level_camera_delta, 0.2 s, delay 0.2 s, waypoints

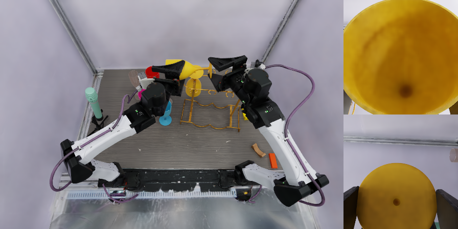R 138 510 485, -39 7 92, 12 99 -2, 75. L 20 526 481, 28 1 96, -6 -100 3, 86. Camera 973, -3 87 49, 100 3 0

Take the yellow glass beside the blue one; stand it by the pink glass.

R500501500500500500486 L504498503501501499501
